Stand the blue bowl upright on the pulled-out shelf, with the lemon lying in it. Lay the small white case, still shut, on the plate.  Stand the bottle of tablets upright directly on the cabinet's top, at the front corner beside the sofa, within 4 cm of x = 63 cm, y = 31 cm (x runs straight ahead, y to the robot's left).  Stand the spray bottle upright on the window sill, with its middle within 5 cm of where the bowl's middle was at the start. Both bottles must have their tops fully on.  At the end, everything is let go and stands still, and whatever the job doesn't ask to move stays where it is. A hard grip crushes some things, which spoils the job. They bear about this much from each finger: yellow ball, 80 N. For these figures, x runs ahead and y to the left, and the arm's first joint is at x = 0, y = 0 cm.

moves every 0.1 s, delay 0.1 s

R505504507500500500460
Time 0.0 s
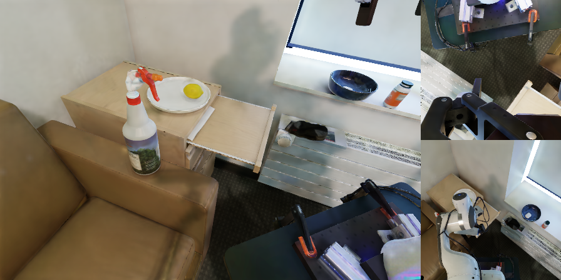C544 R566518329519597483403516484090e610443237

R509508515501500500460
R516513527501500500462
R523518537502499500472
R526520542502499500482
R527522544501498500492
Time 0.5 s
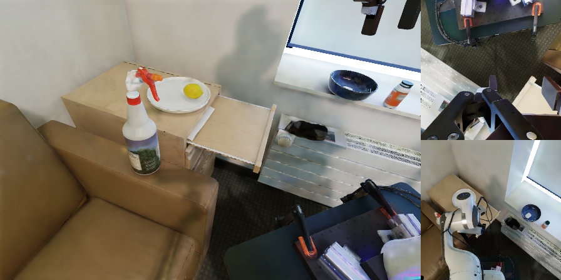C544 R570521335518597485402516485054e610442239

R526522544501498500500
R526522545502498499500
R521517536
R521516536
R522516538502498499500
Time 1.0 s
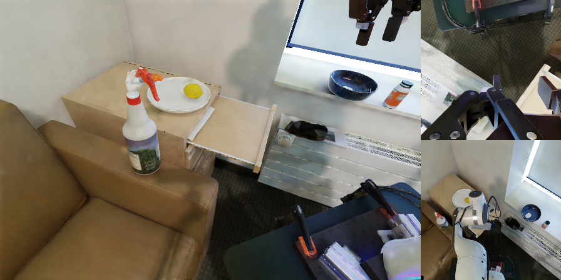C544 R578528347518597486402516485050e607439246

R525517543502498500500
R521513536
R521514538501498500500
R522514541
R524515546502498499500
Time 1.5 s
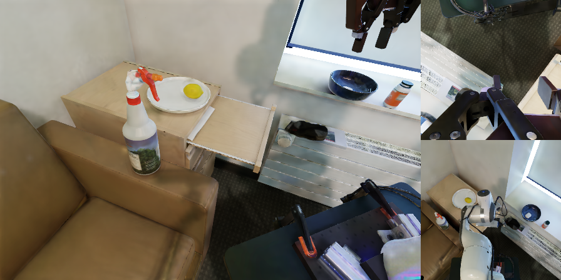C544 R585535358517598488402515485050e605437255

R521512539
R522514540502498499500
R523515543502498499500
R525516546502498499500
R521513539
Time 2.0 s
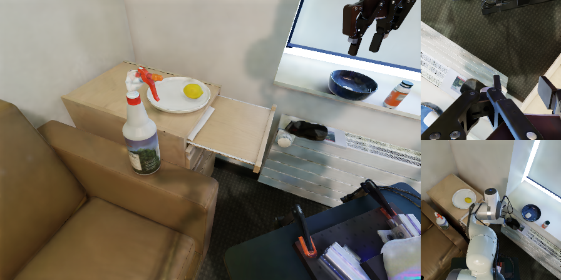C544 R592541370517598491402516485050e603436265

R522514541
R523515543502498499500
R526517548502497499500
R523514540502498499500
R524515541501498499500
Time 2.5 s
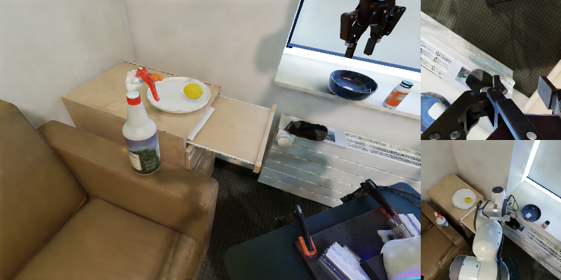C544 R600547382517598493402515485050e602436276

R524516543502498499500
R526517547502497498500
R523514540502498498500
R524515541502498498500
R525516544502498499500
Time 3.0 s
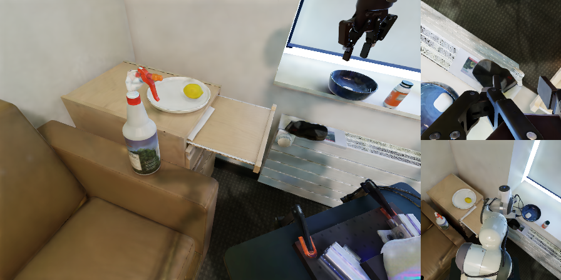C544 R606552392517598494402516485050e602438287

R527517547502497499500
R524514540502498499500
R524516542
R524517544502498499500
R525518548502498500500
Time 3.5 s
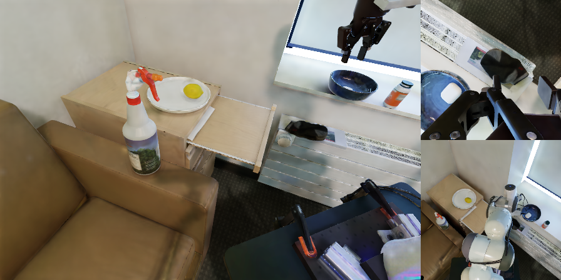C544 R614558403517598496403516485050e602441298

R521515541502498500500
R522516542
R522517544502498501500
R524519548503498501500
R519516541503498501500
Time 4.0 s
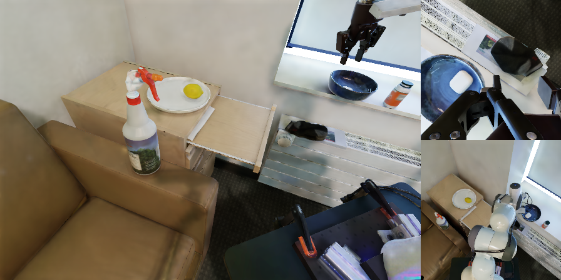C544 R622564416518598498403518484050e603447310

R519516540
R517515538
R516512537
R515511535502499502500
R513510531
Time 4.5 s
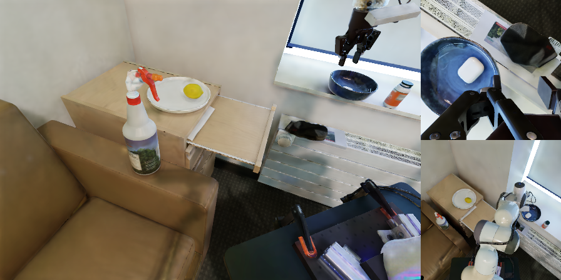C544 R628570427519598500403518483050e604453319

R510507524
R508505521
R506504519
R506503519
R506503518502499501500
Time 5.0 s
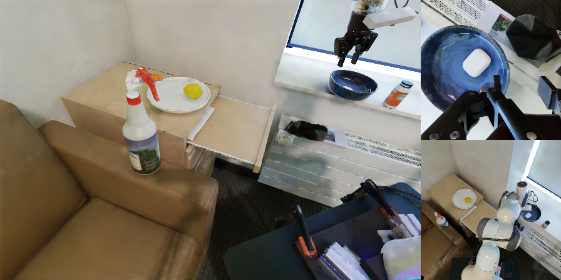C544 R631573432518598501403518483050e605457324

R507504517
R507504517
R506503515
R505502514
R503501512
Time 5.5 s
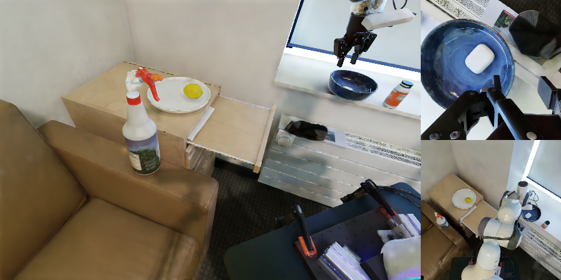C544 R633574434519598501403519483050e606459326

R503500510
R502499509
R502499509
R502500508
R502501506
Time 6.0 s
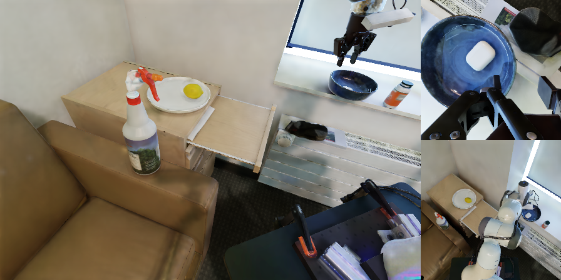C544 R633574436518598502403518483050e606460327

R501501503
hold
hold
hold
hold
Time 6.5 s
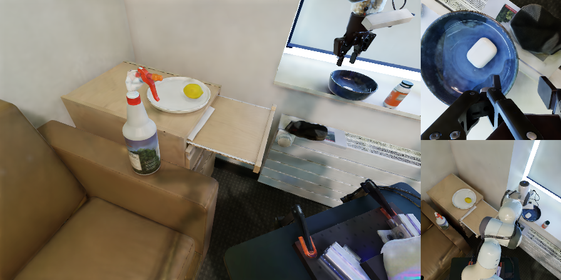C544 R634574437517598502403518483050e606461328

R499507501
R499514502
R499529505
R500541507
R500538507
R502541507
R504540507
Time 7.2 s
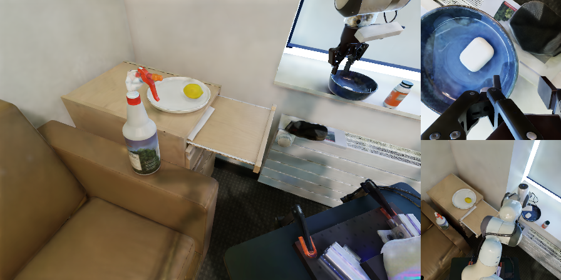C544 R634585438517598502403517482050e607466332

R505533506
R505530505
R505526504
R503516504
R501509503
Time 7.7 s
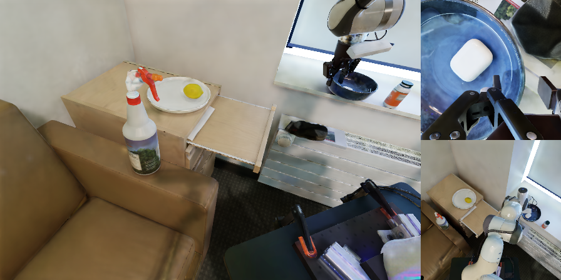C544 R635597439517598502403518482050e607472337

R500502503
R499499502
R499498501
hold
hold
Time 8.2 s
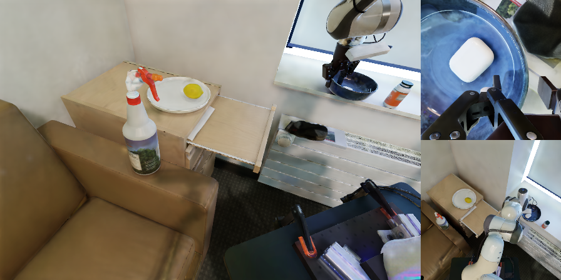C544 R636599440518598503403518482050e608474338

R499500499500501501460
R499500499500501501460
R499500499500501500460
R499500499500501500462
R499500499500500500471
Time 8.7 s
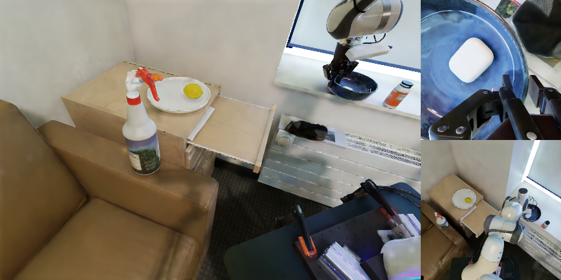C544 R636599440517599503403517483023e608474338

R499500499500500500481
R500500499500500500491
R501500499500500500494
R501499499500500500494
R501499499500500500494
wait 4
R501492499
R501485499
R501477499
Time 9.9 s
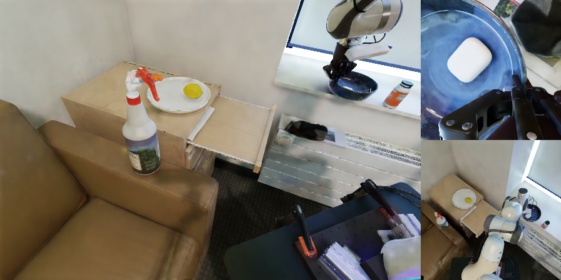C544 R635599440517599503403517483006e608473337

R500470499
R500472498
R498476498
R498479497
R498482497
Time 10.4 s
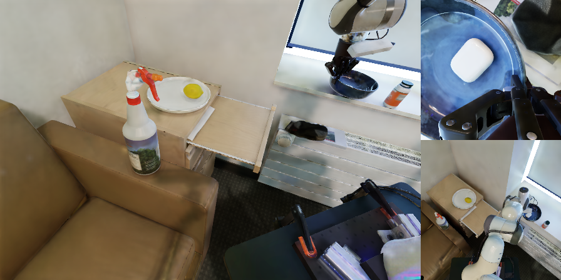C544 R636595441516599503403517484006e608472337

R499483497
R499483497
R499484498
R499488498
R499493498
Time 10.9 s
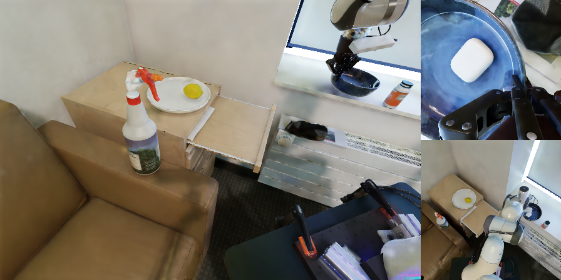C544 R636592441516599503403517484006e608471336

R499499498
R500503498
R501504499
R502503501
R503501502
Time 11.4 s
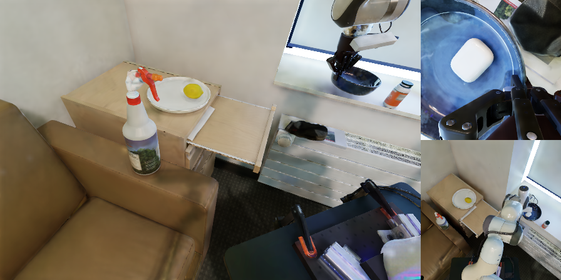C544 R635591439516599502403516483006e608469335

R503501503
R503501504
R502501504
R501501504
R500501504
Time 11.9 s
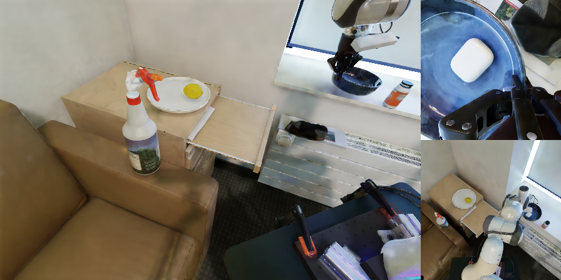C544 R635591439517599502403517483006e608469335

R500501504
R500501504
R501501503
R501501503
R494498498
R486495494
R473492487
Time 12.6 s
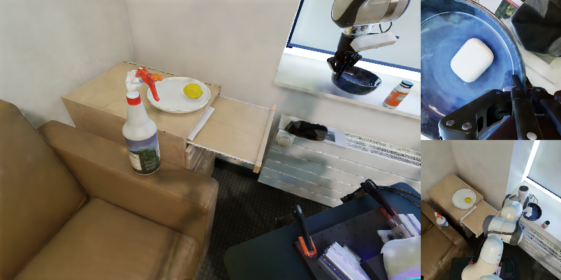C544 R635591440517599503403517482006e607469334

R463488480500499500494
R461486475
R459487469500496499494
R458490465500493499494
R458493463500490499494
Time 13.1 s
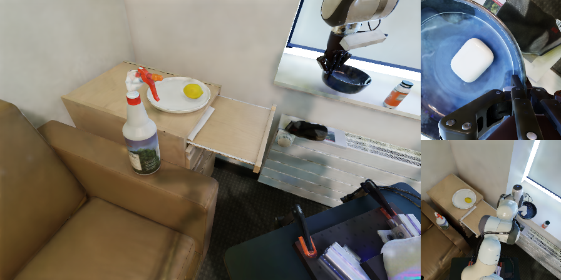C544 R622589437517598503404517477006e603466332

R469495468500493500494
R468497468500492500494
R467498468501490501494
R462499467501488500494
R469498471500491501494
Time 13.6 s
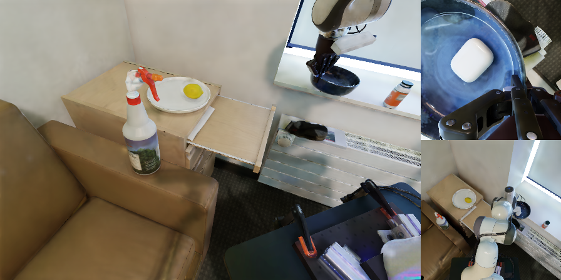C544 R609590430517598506408518465006e599461328

R467497470500490500494
R465497470500488500494
R462497468500486500494
R470496472500489501494
R469496471500489501494
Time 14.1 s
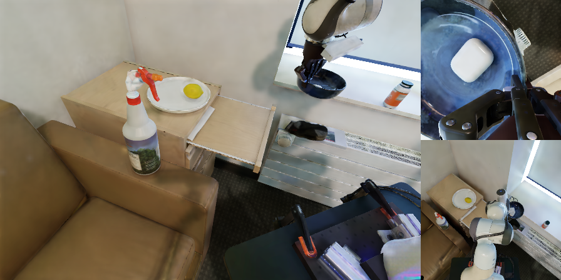C544 R596593423516598509414519452006e596458324

R468496470500488500494
R463497468500486500494
R471496473500489500494
R469497472500489501494
R468497472500488501494
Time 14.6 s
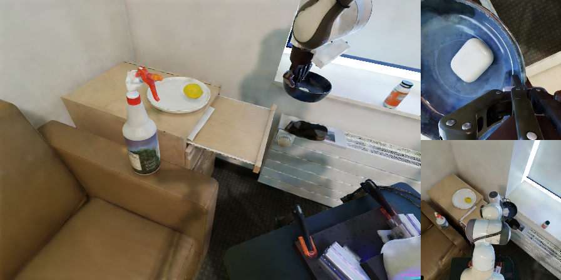C544 R583595417515598511422519440006e592456321

R464497470501486500494
R472496474501489500494
R470496473500489500494
R468496472500489500494
R464497470501487500494
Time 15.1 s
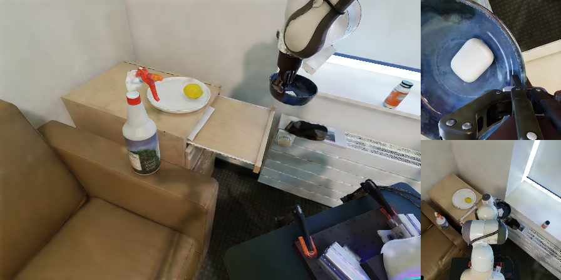C544 R571597411514598513431519430006e590455320

R472495475501490501494
R470496474500490501494
R469496473500489500494
R465496472501487500494
R473495476501490500494
